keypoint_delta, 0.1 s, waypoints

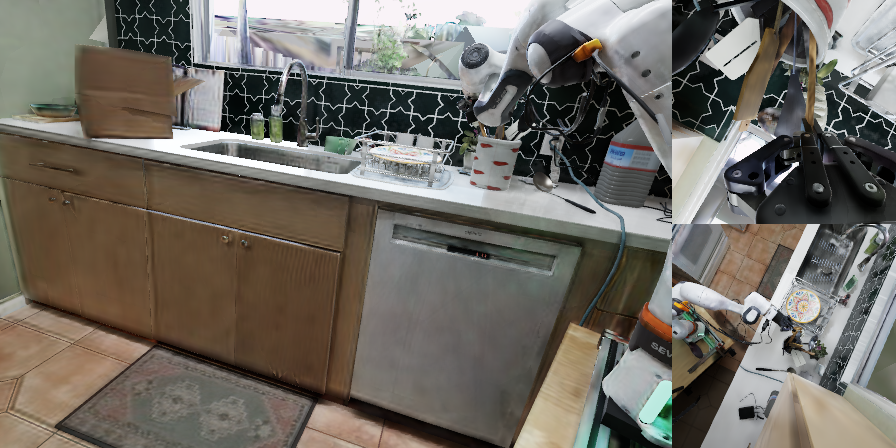R 490 17 1312, 42 38 82, -85 47 22, 5. Camera 286, 3 35 94, 100 -10 0

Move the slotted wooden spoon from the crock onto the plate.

R501495501495500504504496501
